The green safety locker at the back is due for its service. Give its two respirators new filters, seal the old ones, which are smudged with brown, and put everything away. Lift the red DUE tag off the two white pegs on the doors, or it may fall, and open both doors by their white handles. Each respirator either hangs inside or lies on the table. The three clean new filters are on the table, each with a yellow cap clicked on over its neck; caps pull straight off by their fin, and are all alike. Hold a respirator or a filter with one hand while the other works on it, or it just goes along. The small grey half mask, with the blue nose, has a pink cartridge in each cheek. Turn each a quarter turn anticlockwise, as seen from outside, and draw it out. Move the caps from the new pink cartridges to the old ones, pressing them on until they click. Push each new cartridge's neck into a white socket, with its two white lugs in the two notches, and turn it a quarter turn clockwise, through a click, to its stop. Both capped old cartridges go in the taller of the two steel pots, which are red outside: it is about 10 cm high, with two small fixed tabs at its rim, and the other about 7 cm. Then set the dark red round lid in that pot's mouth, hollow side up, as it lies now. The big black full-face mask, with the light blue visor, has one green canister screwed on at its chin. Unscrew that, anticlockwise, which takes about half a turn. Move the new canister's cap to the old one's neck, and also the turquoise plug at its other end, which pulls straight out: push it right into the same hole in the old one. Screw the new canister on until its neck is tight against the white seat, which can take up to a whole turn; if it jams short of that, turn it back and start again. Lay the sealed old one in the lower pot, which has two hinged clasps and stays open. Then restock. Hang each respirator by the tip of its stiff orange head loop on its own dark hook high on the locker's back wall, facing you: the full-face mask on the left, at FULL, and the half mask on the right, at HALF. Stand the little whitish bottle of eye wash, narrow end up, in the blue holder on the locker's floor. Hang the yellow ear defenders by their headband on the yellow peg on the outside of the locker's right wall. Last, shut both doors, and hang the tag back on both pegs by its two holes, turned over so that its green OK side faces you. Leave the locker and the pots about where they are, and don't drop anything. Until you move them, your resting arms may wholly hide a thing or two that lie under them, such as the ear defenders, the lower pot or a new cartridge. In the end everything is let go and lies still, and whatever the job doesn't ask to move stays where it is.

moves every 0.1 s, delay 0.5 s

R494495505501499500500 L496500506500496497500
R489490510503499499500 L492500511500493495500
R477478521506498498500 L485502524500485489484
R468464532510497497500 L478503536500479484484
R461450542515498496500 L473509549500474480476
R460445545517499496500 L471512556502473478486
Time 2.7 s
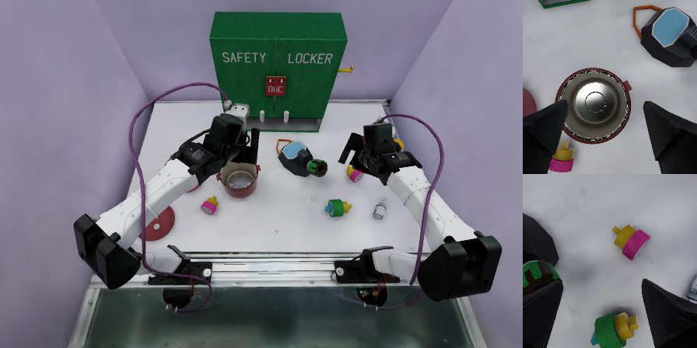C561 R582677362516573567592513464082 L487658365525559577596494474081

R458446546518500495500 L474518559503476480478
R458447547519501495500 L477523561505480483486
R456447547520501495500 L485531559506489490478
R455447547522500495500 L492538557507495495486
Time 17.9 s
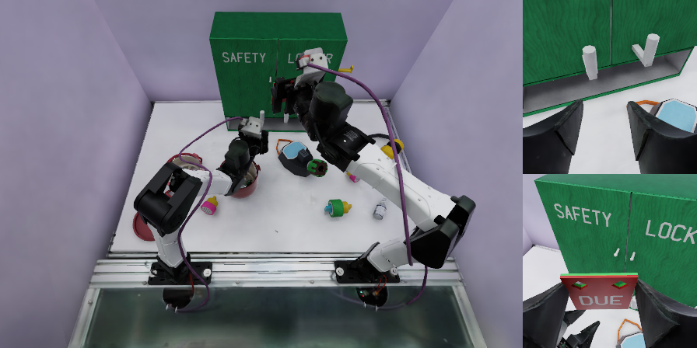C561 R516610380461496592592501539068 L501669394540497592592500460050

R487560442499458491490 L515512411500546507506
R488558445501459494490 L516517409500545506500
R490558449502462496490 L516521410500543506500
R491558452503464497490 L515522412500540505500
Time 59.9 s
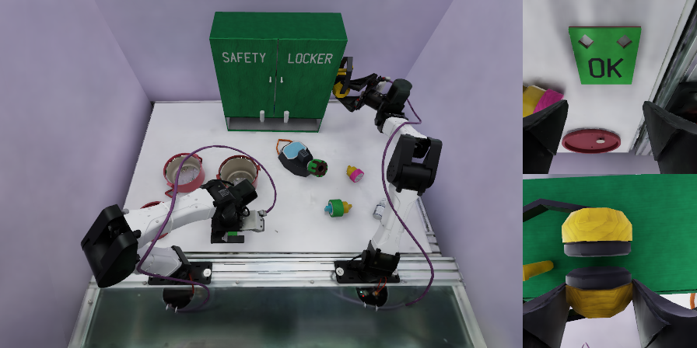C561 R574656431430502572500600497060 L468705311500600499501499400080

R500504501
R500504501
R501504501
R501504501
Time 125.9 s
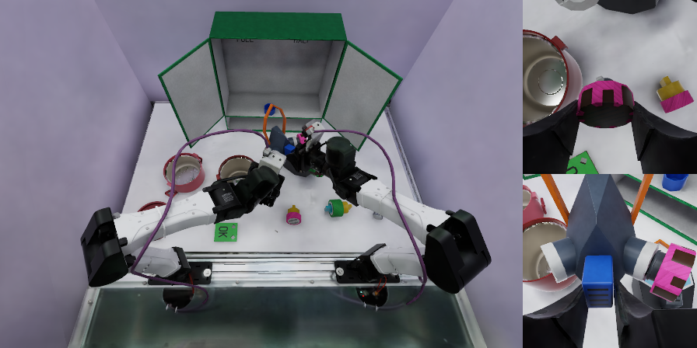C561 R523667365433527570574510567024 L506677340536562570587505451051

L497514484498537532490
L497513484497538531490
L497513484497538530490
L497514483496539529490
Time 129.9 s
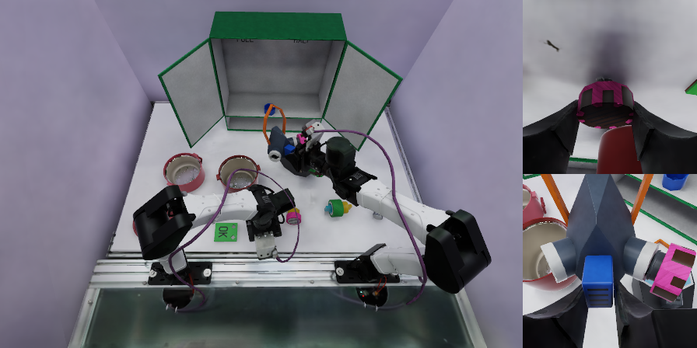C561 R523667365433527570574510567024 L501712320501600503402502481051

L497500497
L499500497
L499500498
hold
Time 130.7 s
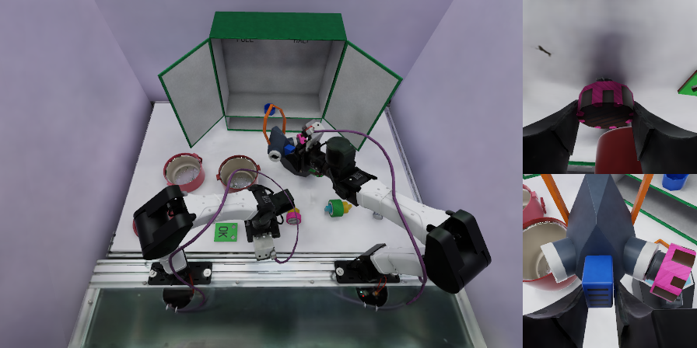C561 R523667365433527570574510567024 L500712319499600502402499482051

L501500500500500500528
L503499504
L505499506503500498500
L505499506503500498500
L505499506503500498500
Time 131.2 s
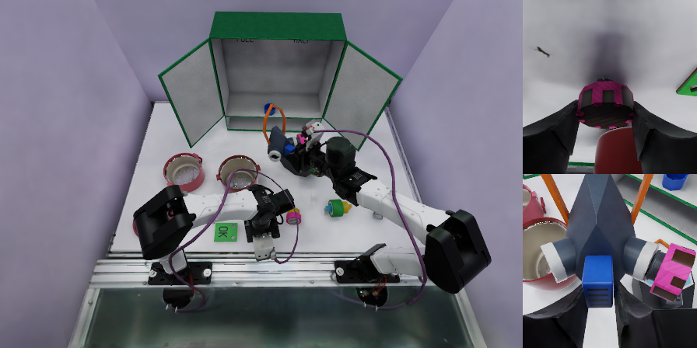C561 R523667365433527570574510567024 L499712318498600500402498482065

R505496497500500499490 L505493505503500498500
R509493494500499497490 L504488505503500499500
R519484485501498494490 L503475504
R527473478503497491490 L504462504503500498500
R534462472505495488490 L503455504503500498500
R535458469505493486490 L500455502
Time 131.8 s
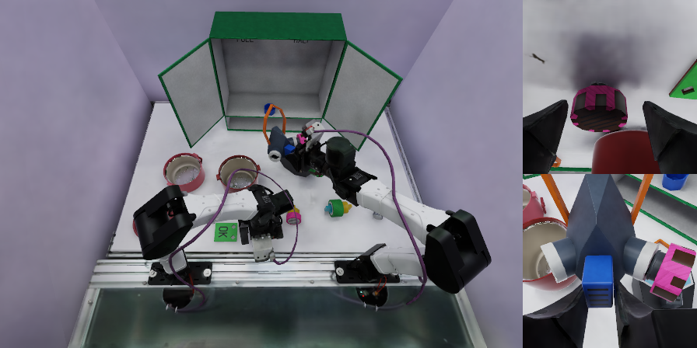C561 R523667365433527570574510567024 L499712317497600498402497482080

R534458467505491483490 L496466500
R534461465504489481490 L495478499
R535467461502488479490 L495486499
R536472459501487478490 L497489500
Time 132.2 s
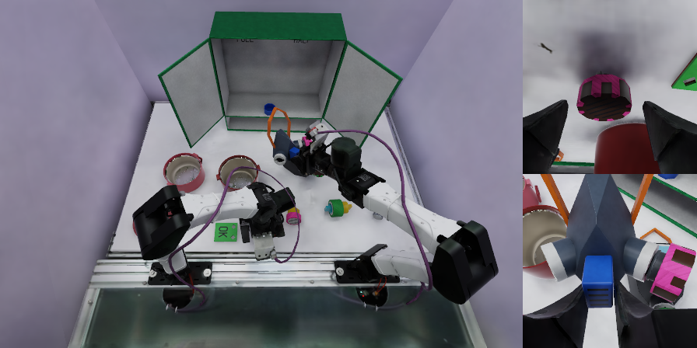C561 R529666361436532570575507566024 L500707318498600500402498482080

R536475456501486476490 L500489501
R536477454501484475490 L501490502
R534479453501482474490 L502490502
R533481453501481473490 L502491502
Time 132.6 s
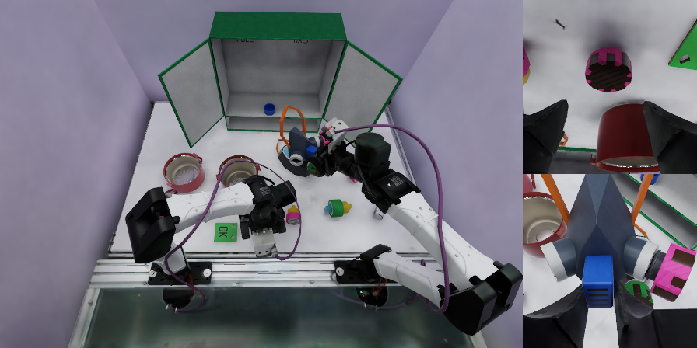C561 R539655354438535570573494568024 L500700319500600501402500482080

R530486454500479473490 L501493501
R527490455499478472490 L500496500
R522495457499477473490
R518500460498476473490
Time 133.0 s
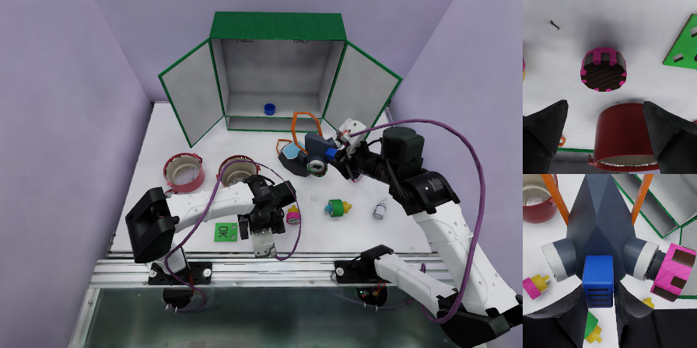C561 R552644344442547567564475573024 L499699318498600500402498482080

R514505463498476474490
R512508467497476474490
R510511471498477474490
R510512474499477474490
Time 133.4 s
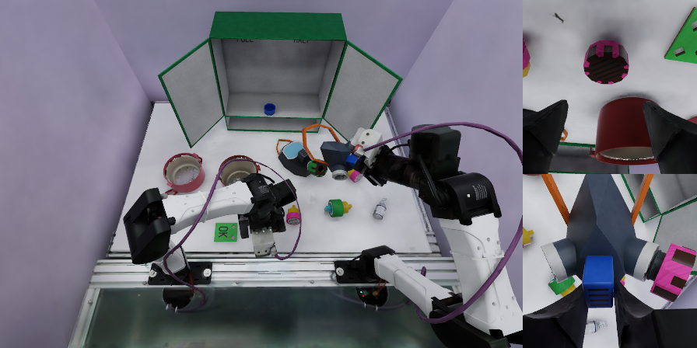C561 R563636334448558563545456578024 L500697319499600502402499482080

R506516477499477474490
R506517480500478474490
R504520482500479475490
R504526485499480474490
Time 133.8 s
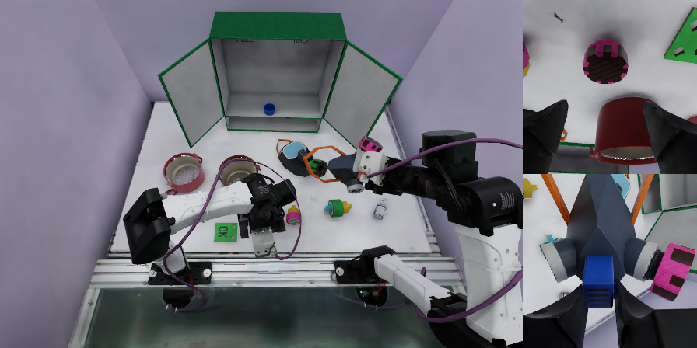C561 R568635325452568555518446582024 L499697319499600502402499482080

R503533488498481473490
R502536491498482473490
R500538495499482473490 L501500500499498500500
R499538498500482474490 L500498501498497500500
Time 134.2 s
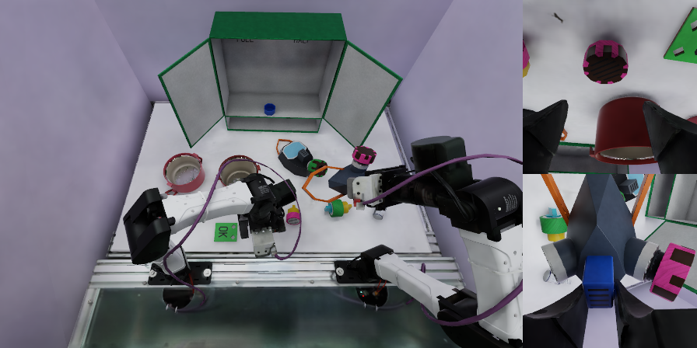C561 R568638321457576549491443582024 L499697319499600502402499482080

R495539502502481474490 L503493500495490498500
R491539505502481475490 L504489499492485497500
R489538507502482477490 L507484497486477496500
R490536509502484478490 L507483495482470496500
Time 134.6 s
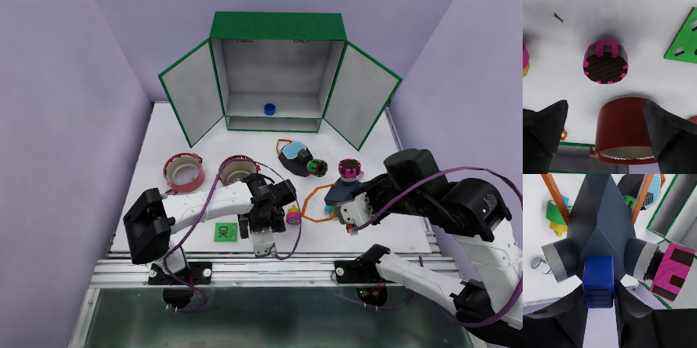C561 R566646317465584540458447574024 L499697319499600502402499482080

R494527508502488482490 L508482495478466496500
R499519505502490485490 L509481492476464496500
R504510502501494489490 L512480491475464495495
R508506500501496491490 L514480491475464495495
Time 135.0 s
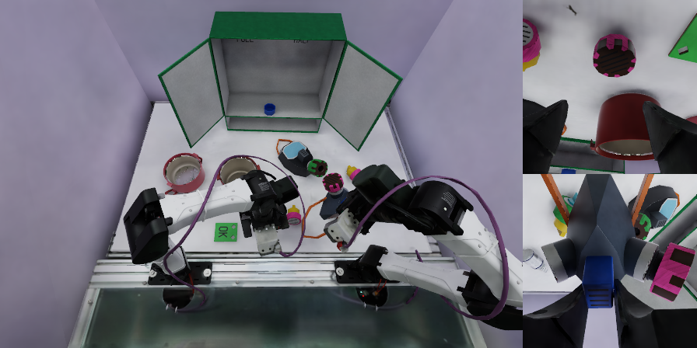C561 R562658317475590535434457562024 L502692319503600501403503475080

R511505498500498491490 L518480492475463495495
R512506497499499491490 L520480494474463494500
R513507496499499491490 L524479496474463494500
R513507495498499491490 L527478498474463493500
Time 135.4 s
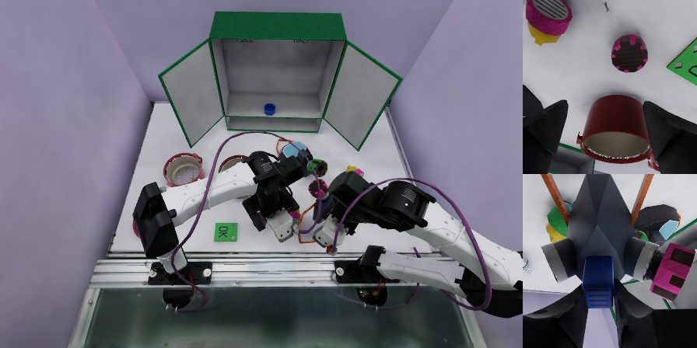C561 R557666319481592534423465553024 L507684321513599489416505447080

R512506495498499491490 L531476500474463493500
R511505495498499492490 L534476501474463492500
R509504496498500494490 L537476504474463492500
R506503497498500496490 L539476506474463492500
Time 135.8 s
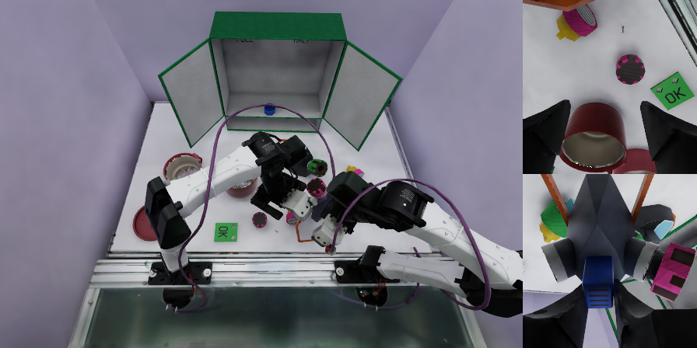C561 R556666320481592535422464551024 L514675322526594478439499421075

R503502499 L541476508475465492500
R501501499 L541477510476467491500
L536482510480473492500
L531486510483478493500
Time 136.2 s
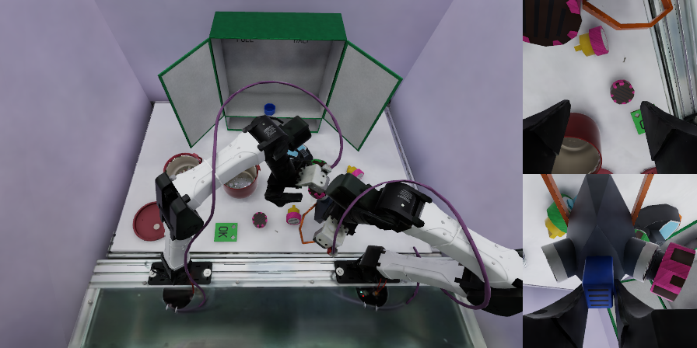C561 R558667320485592535420468551024 L522668324540588474465489407075

L522491508489486494500
L516496506492492495500
L511499505495496496500
L510500506497498495500
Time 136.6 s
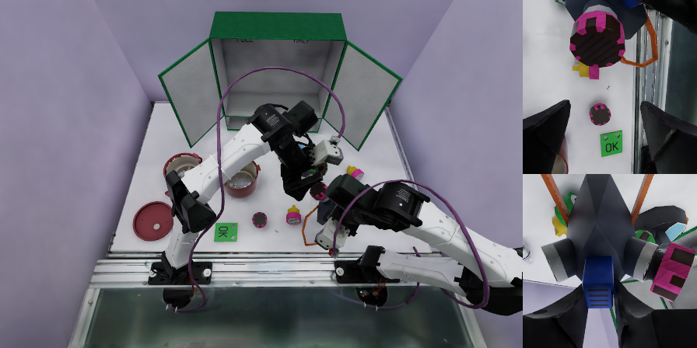C561 R559668319488594533419472551024 L533659327556579475500470405075

L510500506498499495500
L509501507499500495500
L507502506499501496500
L505504505
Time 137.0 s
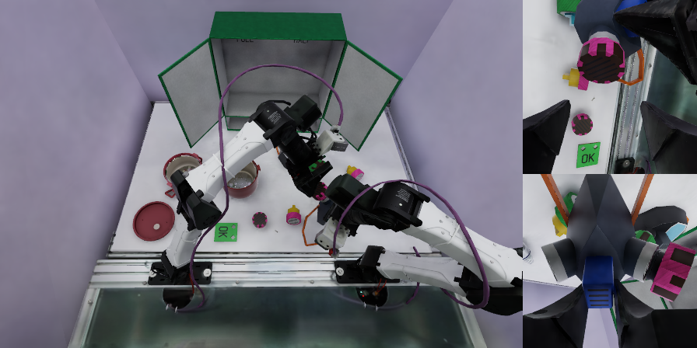C561 R559668319489594533419472551024 L538656327561576476513461409075

L503505502
L501503500
hold
hold
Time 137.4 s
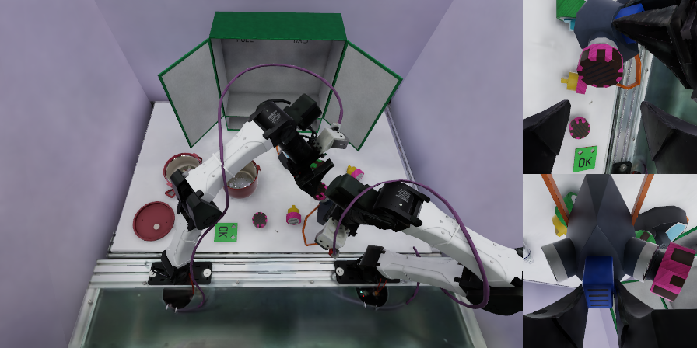C561 R559668319489594533419472551024 L539655328563574477513460410075

hold
hold
hold
hold
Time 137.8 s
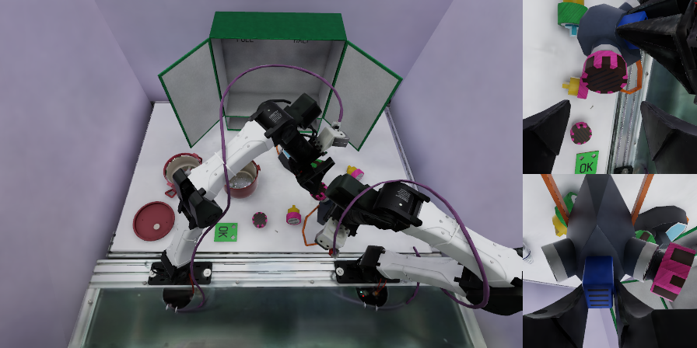C561 R559668319489594533419472551024 L541656329565572476513458410075

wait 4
L500501498
L501503497
L504506497500499500500
L507505499
L511503499502498497500
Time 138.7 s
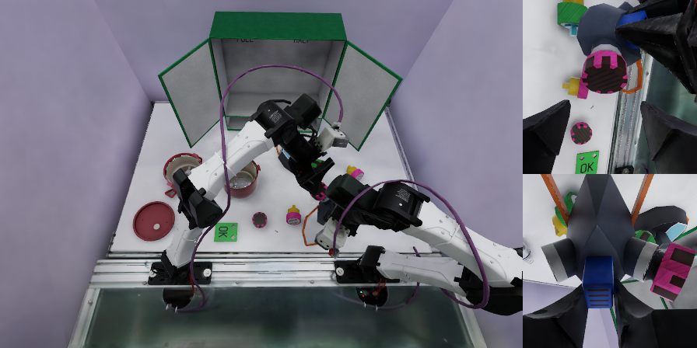C561 R559668319489594533419472551024 L540656329564572475512458410075

L514499498503498495500
L515498497503498495500
L515495497504498495500
L513491499504498495500
L512491499504497495500
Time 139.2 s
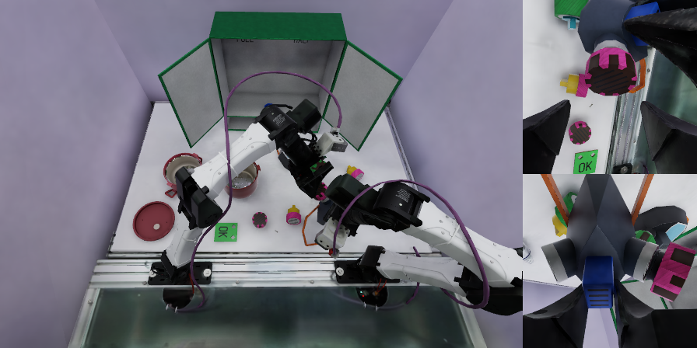C561 R559668319489594533419472551024 L540662329562574473514456411075

L510492500504497496500
L509494499503497497500
L508491500504497497500
L508491500504497497500
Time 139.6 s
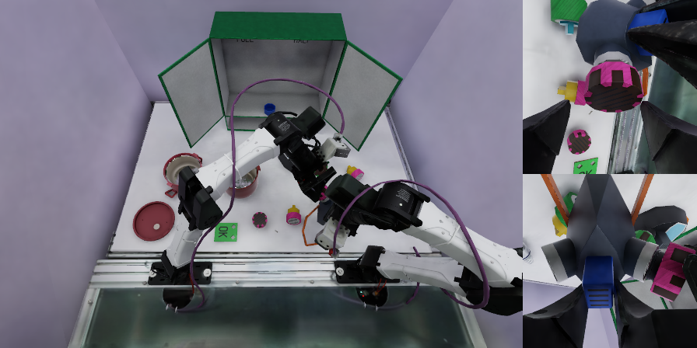C561 R559668319488594533419472551024 L543666327562573472513455411075

L507493501503497498500
L506492501503497498500
L505491501503498498500
L504491502503498498500
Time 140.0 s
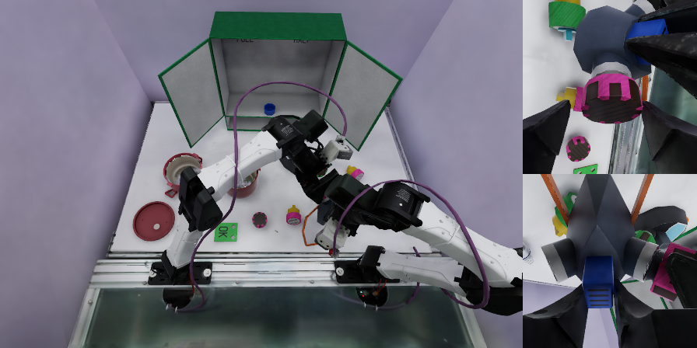C561 R559668319488594533419472551024 L546667327563573472512455411075

L504491502503498498500
L504491502503498498500
L504491502503498498500
L503491502503498498500
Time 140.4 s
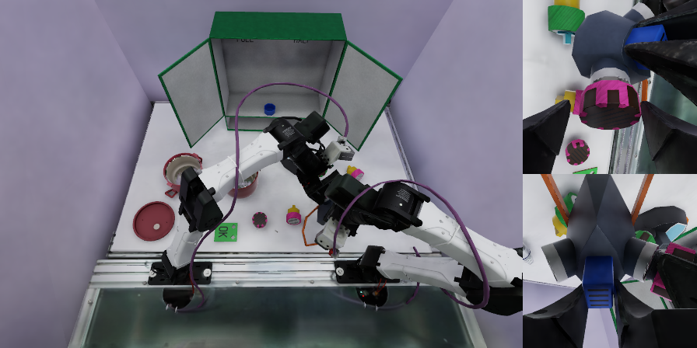C561 R559668319488594533419472551024 L547668326563572473513456411075

L503491502503498498500
L501491502502499498500
L500491501502499498500
L500492500
L500495500
hold
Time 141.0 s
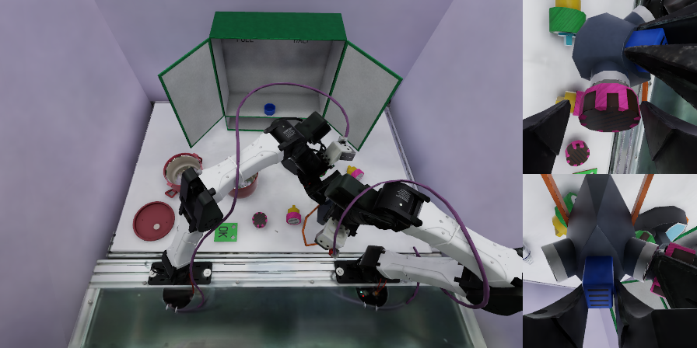C561 R559668319488594533419472551024 L547668326564573474513456411075

L500502500
L500504500
L500504500
L500504500
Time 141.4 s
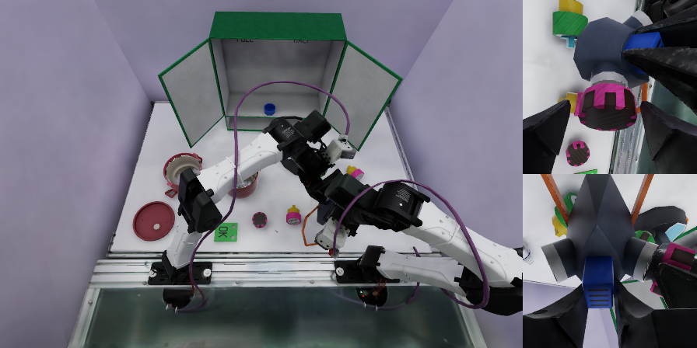C561 R559668319488594533419472551024 L548666327565572476514458410075

L500503500
L500503500
L500503500
L500503500
L500503500
L500503500
L500503500
L500503500
L500503500499500501460
L500503500499500501460
L500503500499500501460
L500503499499500501460
L500503499499500501460
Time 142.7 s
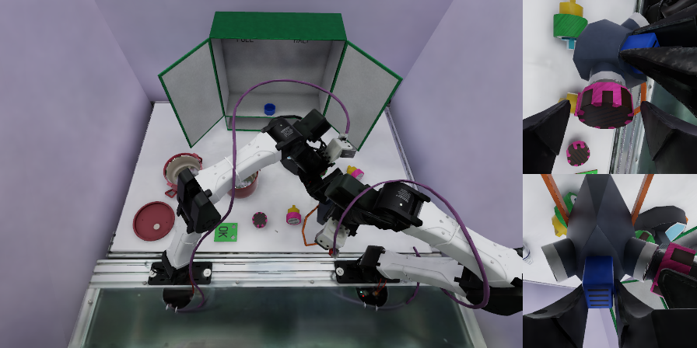C561 R559667319488594533419472551024 L548665327566572477514458410075

L500503499499500501460
L500503499
L500503499
L500503499
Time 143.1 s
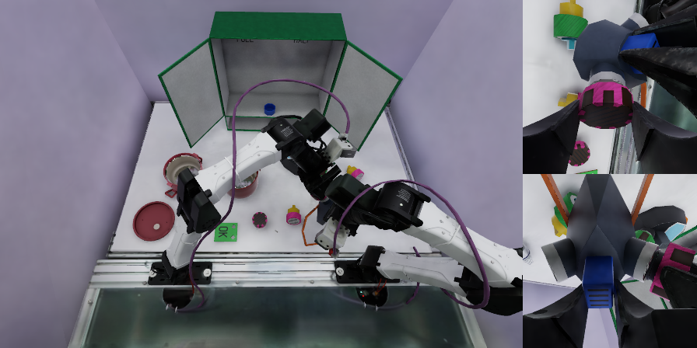C561 R559667319488594533419472551024 L548665327566572477514458410051

L500502499
L500502499
L500502500
L499502500
L499502500
L499502500
L499502500
L499502500
L499502500
L499502500
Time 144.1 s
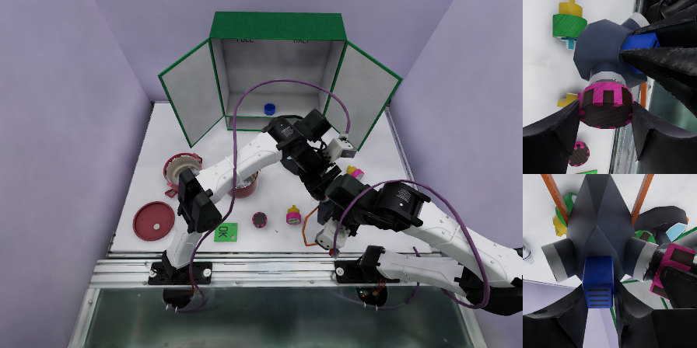C561 R559668319488594533419472551024 L548665327565572476513458410051

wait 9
L499501502497496501490
R500499502 L498501503494491503490
R500499502 L498501503487484505490
R500498503 L498500503481477507490
R499498502 L499500502476472509490
R499498503 L500500502473470509490
R500498502 L500500501472468510490
R500498503 L501500501471468510490
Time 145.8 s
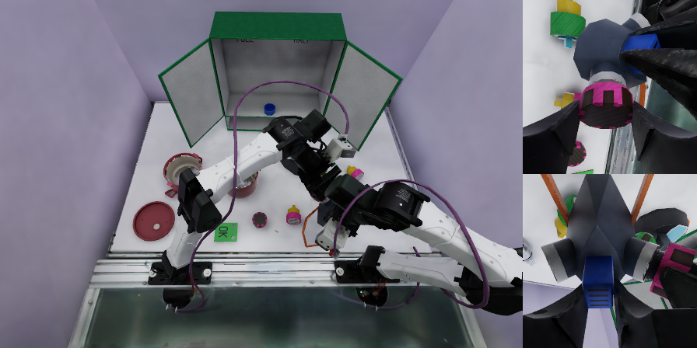C561 R559668318488594532418473551024 L548665326565572476517455412051

R500499502 L501500500471468510490
R500499502 L501500501471468510490
R500499502 L501500500472468510490
R500499502 L500500502473468510490
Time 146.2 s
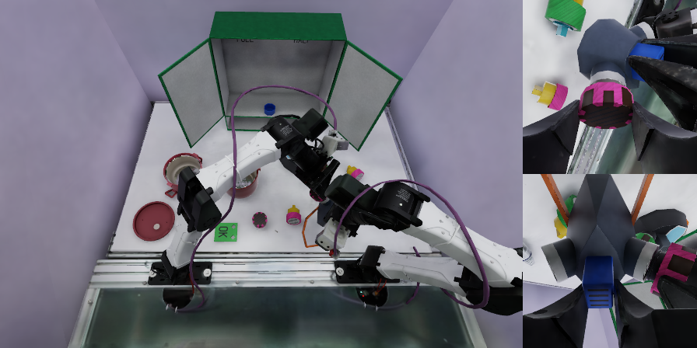C561 R559668318488594532418473551024 L547665327565572477540442429051

R499499502 L500499502474468510490
R498498503 L499497502474468511490
R498498503 L499497502475467511490
R498498503 L499497502475468511490
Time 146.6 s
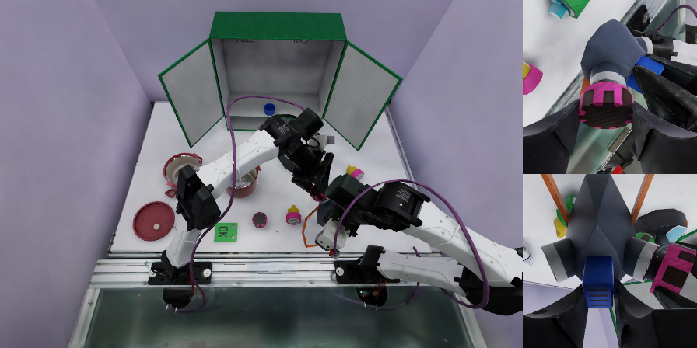C561 R559668318488594532418473551024 L547666327565572477563431463051

R498498503 L499497502479472509490
R498498503 L499497502483477508490
R498498502 L500496502489484505490
R498498502 L500496502495490503490
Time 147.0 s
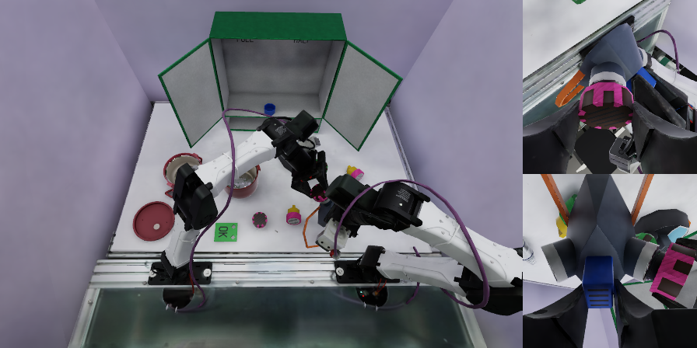C561 R560668318489594531418474551024 L547667327565572476575433502051

R498499502 L500496502498494502490
R497499501 L499497501500497501490
R497499501 L499497501
R497499501 L499497501
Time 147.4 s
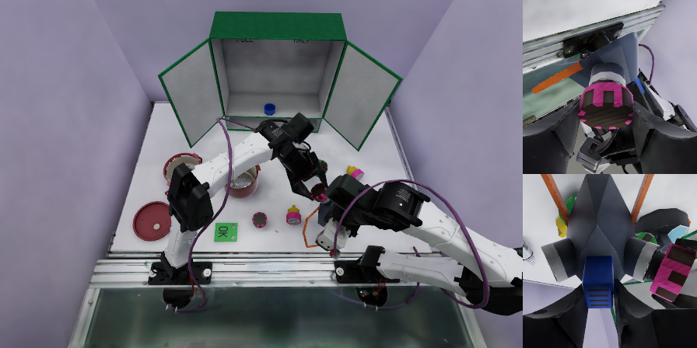C561 R560668318489594532418473551024 L546667327564573477576444534051

R497499501 L499497501
R497499501 L499497501
R497499500 L496495501
R497499500 L494492502
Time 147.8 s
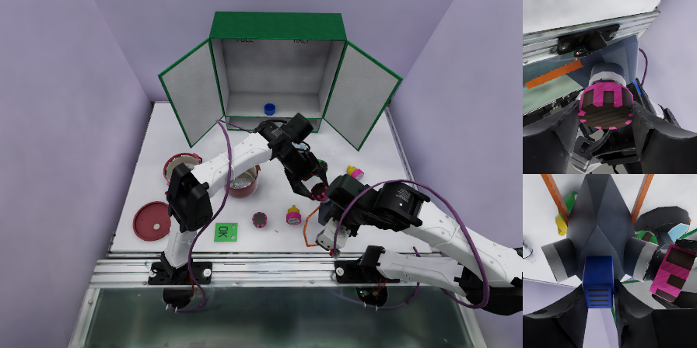C561 R560668318490594533418473551024 L547667327564573477575447540051

R498500500 L492489503
L490487503
L492488502
R501501498 L494489500
R503502497 L495490500503500501490
R503502496 L496490499503500500490
R503502497 L496490499503500500490
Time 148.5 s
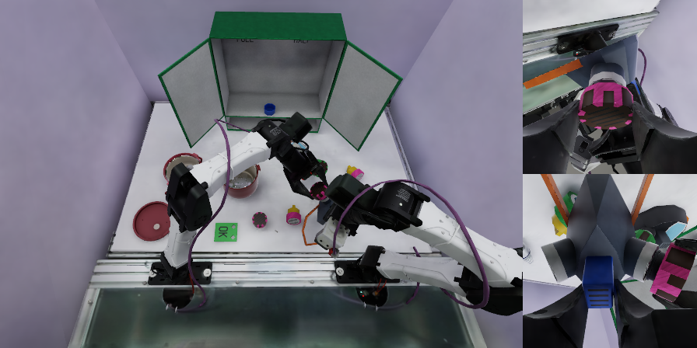C561 R559667319488593534419471551024 L546667328565573477574447541051

R503502496 L496491499503500500490
R503502497 L496491499
R503502496 L496491499
R505502496 L497492499
R506503496498500497490 L499493499
R507503496498500497490 L500494498
R507504495498500497490 L500495499
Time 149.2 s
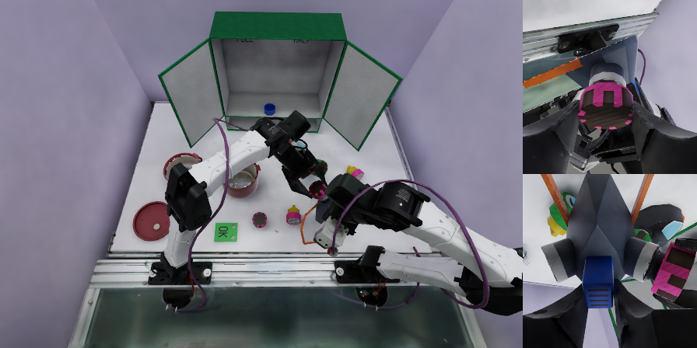C561 R558667320487593534419470551024 L545666329564573477574448542051

R507504495497500496490 L500495498
R507504495497501496490 L500496499
R507505496497501496490 L501496499
R507504496497501496490 L501497499
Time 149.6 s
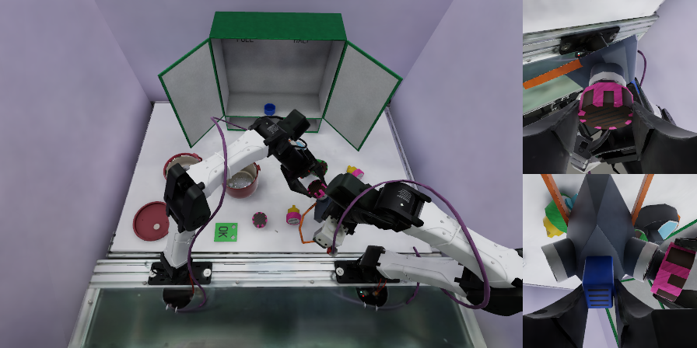C561 R557667320485592535419468550024 L544665329563574479575448542051

R506504496498501496490 L501497499
R505504497498501497490 L500497500
R503502498 L501497500
L502497501
R498500501 L503497502
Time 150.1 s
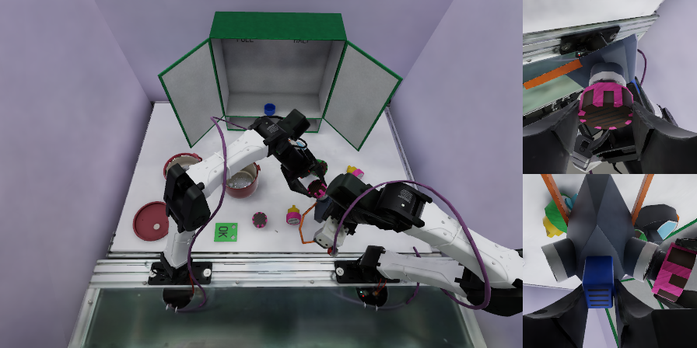C561 R557666320485592535419468549024 L544665329563574479575448541051

R497500502 L503497503
R497499502 L503497502
R497499502 L503497502
R497499502 L503497502
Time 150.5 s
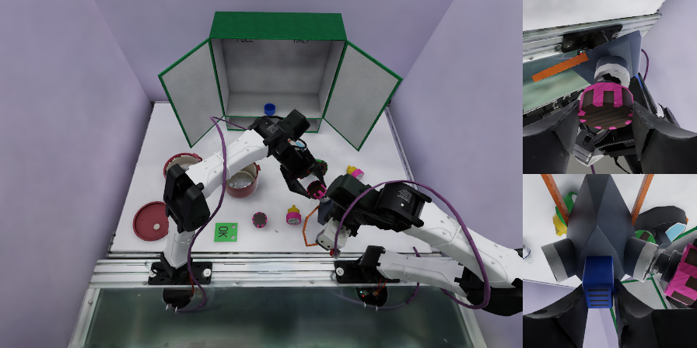C561 R560667319489594533418472551024 L543665328563575478575449541051

R497499502 L503498502
R497499501 L502499502
R497500501
hold
hold
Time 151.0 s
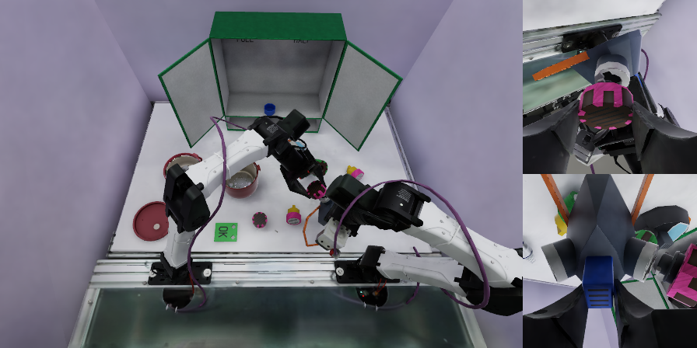C561 R560668318489594533419473551024 L543665328563575479575448541051

hold
hold
hold
L497498500
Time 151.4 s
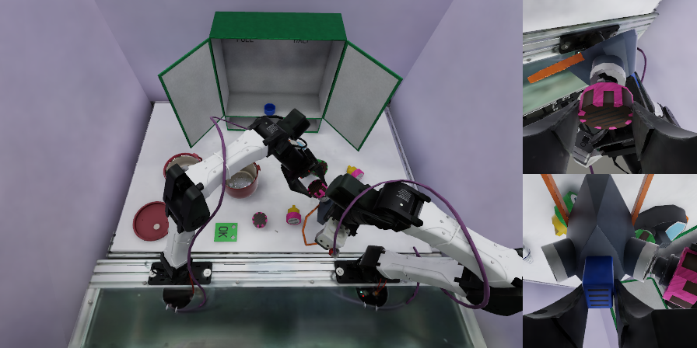C561 R559667319488593534419471551024 L544664328564574479575447540051

L495495501
R505501501499502500490 L491492503501502501490
R509501502499504500490 L486489504503504501490
R522501505498510500490 L483495507509510502490
R534501507496515500490 L481507507514516504490
R546501505495520501490 L482521505519524506490
R552502502493522501490 L484533506522529508490
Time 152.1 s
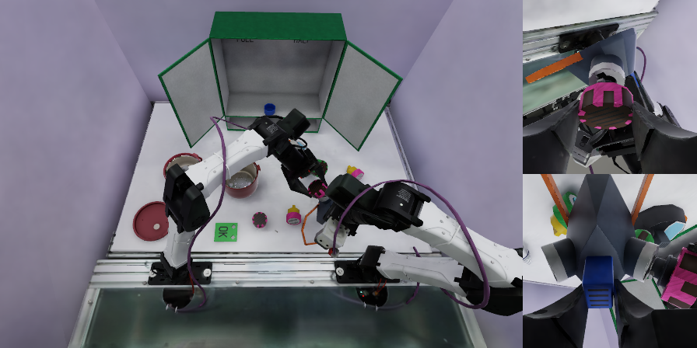C561 R559667319488593534419471551024 L544664328564574479574446540051

R551502494492522501490 L484545510524532511490
R549502490492522502490 L483550511525533512490
R543501485492521504490 L481549511525534512490
R540500482493521506490 L480545511525535512490
